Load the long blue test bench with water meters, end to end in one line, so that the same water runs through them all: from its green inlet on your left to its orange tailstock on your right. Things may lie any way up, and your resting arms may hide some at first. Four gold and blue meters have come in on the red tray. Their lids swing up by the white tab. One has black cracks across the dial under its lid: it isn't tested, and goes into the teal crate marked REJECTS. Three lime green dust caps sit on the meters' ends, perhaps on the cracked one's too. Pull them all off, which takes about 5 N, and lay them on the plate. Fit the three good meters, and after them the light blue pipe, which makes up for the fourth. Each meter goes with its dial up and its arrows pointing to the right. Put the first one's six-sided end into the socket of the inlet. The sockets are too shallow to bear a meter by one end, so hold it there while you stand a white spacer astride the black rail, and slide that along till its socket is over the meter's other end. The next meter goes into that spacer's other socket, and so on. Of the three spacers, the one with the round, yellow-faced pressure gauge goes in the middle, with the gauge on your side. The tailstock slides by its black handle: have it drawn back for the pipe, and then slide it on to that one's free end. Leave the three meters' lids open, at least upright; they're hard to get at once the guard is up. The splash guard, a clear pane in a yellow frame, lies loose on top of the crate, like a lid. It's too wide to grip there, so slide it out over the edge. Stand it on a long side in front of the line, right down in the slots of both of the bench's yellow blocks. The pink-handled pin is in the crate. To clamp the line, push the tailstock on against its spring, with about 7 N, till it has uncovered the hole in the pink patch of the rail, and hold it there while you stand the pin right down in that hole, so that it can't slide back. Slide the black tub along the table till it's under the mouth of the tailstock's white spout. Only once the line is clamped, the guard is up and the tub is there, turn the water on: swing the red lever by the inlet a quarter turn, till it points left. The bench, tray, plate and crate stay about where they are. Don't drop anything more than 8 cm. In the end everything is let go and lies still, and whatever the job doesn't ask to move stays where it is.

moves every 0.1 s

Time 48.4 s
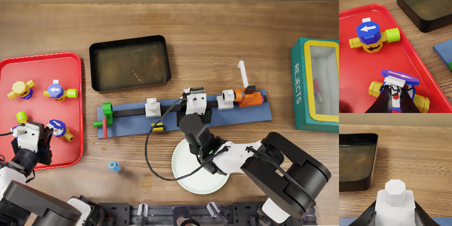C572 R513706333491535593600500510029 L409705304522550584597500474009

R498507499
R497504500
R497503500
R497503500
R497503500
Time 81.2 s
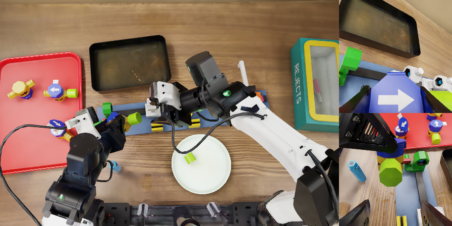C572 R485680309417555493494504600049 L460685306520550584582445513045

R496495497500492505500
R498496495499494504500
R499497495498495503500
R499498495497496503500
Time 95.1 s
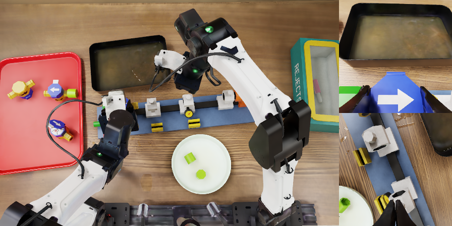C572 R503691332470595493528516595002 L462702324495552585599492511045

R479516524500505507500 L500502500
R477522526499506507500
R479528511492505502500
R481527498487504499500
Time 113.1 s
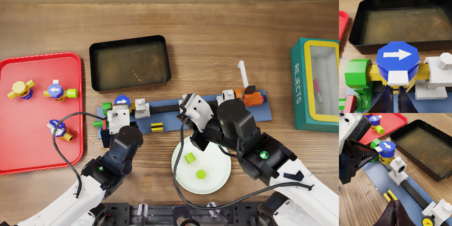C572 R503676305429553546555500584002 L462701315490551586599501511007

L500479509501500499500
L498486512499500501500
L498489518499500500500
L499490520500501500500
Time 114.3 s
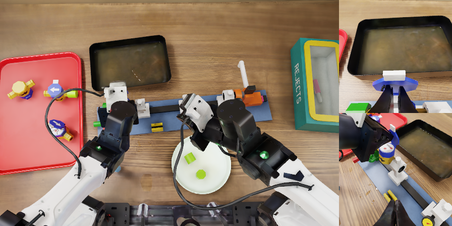C572 R503676305429553546555500584002 L462694328490551586599500511007

L499499509
L499499509
L499499508
L499499505
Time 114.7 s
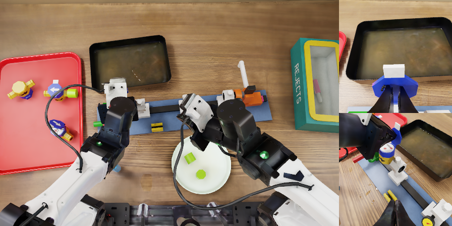C572 R503676305429553546555500584002 L461694330491551586599500511007

L500499503
L499499502
L499499502
L499498502
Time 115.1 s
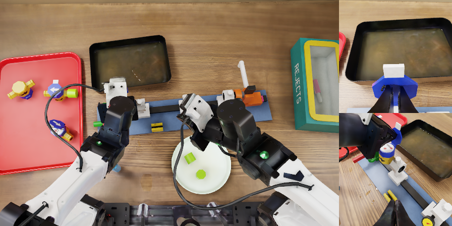C572 R503676305429553546555500584002 L461694330491551586599500510007

hold
hold
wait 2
L500500485
L501500470499499501500
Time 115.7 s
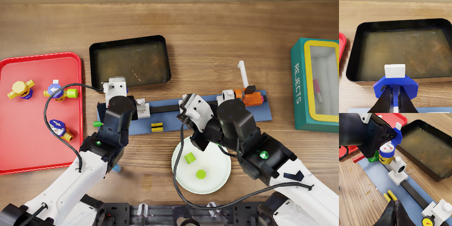C572 R503676305429553546555500584002 L461693329491551586599500510007

L500501457499499502500
L497506461498498502500
L493491468500493498500
L492473473502490494500
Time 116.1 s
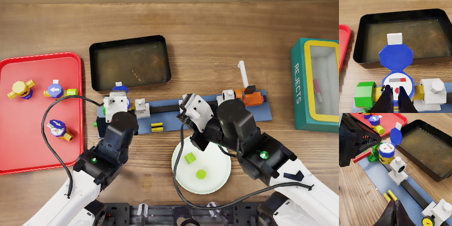C572 R503676305429553546555500584002 L462691317491554584600502509007

L482476487502483491540
L474483502502476488540
L471501504498475486535
L472508502495475485518
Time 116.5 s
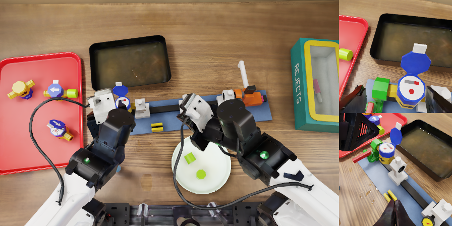C572 R503676305429553546555500584002 L455687317480556580595492529060

L475505502497475484508
L477502503498475483500
L477502503498475483500
L477503503498475483500
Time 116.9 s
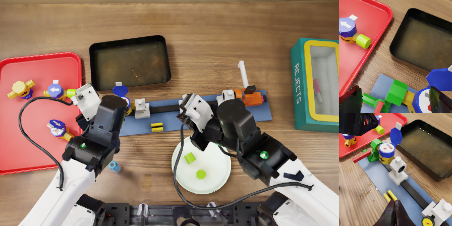C572 R503676305429553546555500584002 L447688318469564570583482553064

L477504503498476484500
L478505503498476484500
L478505503498476484500
L479505503498477484500
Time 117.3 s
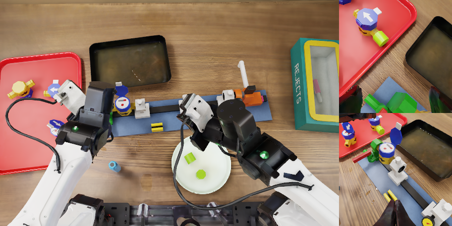C572 R503676305429553546555500584002 L438689320462572558564474573064

L479505503498477484500
L480505503498477484500
L481506503497477485500
L481506503497476485500
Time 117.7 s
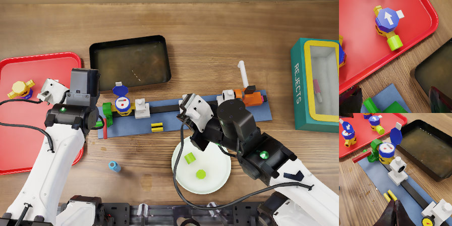C572 R503676305429553546555500584002 L430690322461580545540471587064

L481506504497476485500
L481506504498476485500
L481507504498476485500
L482507504497476485500
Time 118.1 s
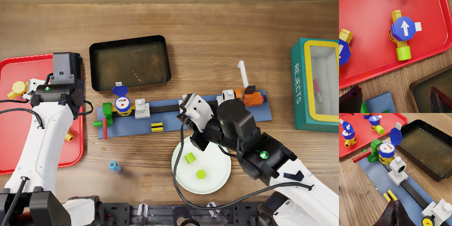C572 R503676305429553546555500584002 L423691324463587532512471595064

L483507505497476485500
L483507506497477485500
L484508506497477485500
L484508506496476485500
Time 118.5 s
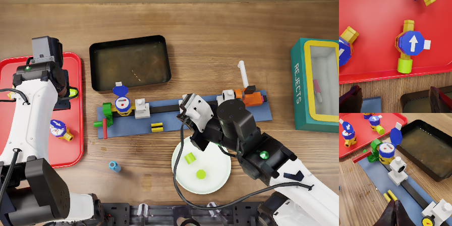C572 R503676305429553546555500584002 L415693327470593519485475596064

L486509507496476486500
L486509508496476486500
L487510509496476486500
L487510509496475486500
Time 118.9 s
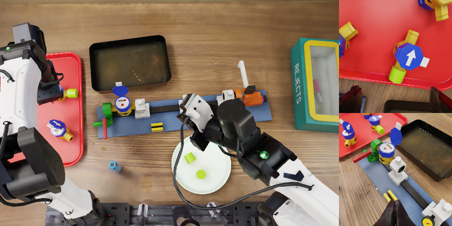C572 R503676305429553546555500584002 L409694331479597510463482591064

L490511511496476486500
L493510510496477486500
L498509508497482489500
L501508507498486491500
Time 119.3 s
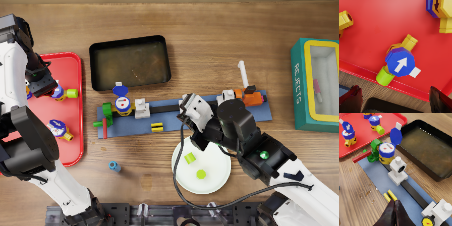C572 R503676305429553546555500584002 L405697336491600503441492580064

L503507505498489493500
L502507505498490494500
L502508503497491495500
L502508503497492495500
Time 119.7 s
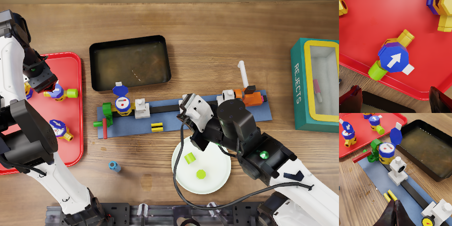C572 R503676305429553546555500584002 L404697339495600503434494575064

L502508503497492495500
L502507501497493495500
L502506498497494496500
L503505496497496497500
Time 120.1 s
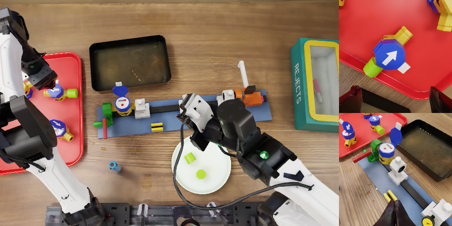C572 R503676305429553546555500584002 L404698341498600503431496572064

L503505495496497498500
L504505495496498498500
L503506494496498498500
L503505496497498499500
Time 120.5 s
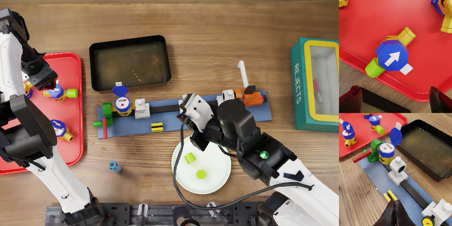C572 R503676305429553546555500584002 L404699341499600502430498571064

L502503497
L502502498
L501502498
L501501499
